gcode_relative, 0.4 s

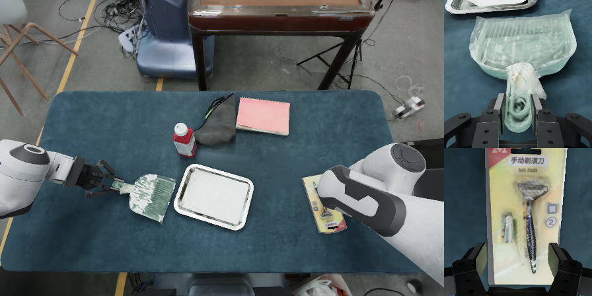R 404 -418 87, -1 1 -100, -16 99 1, 58. L 456 323 48, -13 -74 -66, -96 26 -11, 23. Camera 244 -38 860, 39 -1 -92, -2 -100 0

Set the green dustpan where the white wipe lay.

T1 G91 G1 X-1.1 Y0.7 Z-20.0 A0.0 B0.0 C0.0 S57.7
T2 G91 G1 X-0.9 Y0.0 Z-0.8 A0.0 B0.5 C0.4 S59.8
